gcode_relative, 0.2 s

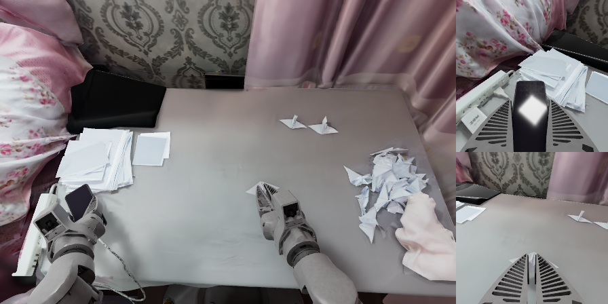R 469 -90 65, 77 24 -60, 30 -95 0, 13. L 403 412 72, 59 49 -64, 64 -77 0, 69. Camera 236 -21 716, 48 5 -88, 3 -100 -4

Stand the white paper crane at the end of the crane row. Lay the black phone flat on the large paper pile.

T1 G91 G1 X18.9 Y-0.5 Z2.9 A-0.1 B-0.2 C0.4 S11.6
T2 G91 G1 X17.1 Y6.9 Z5.2 A0.0 B-0.3 C-0.5 S59.3
